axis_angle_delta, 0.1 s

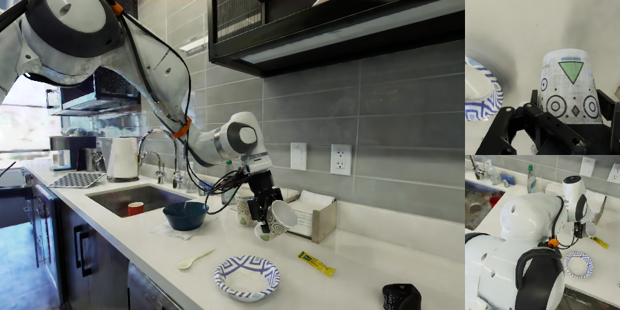R 662 -88 83, 5 -30 -95, 100 3 5, 72. Camera 107 -435 359, 73 67 -10, 68 -74 0

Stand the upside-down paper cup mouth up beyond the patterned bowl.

position: 0.0 -0.6 0.3; rotation: -0.97 -0.15 0.18 13.5; gripper: 7.1
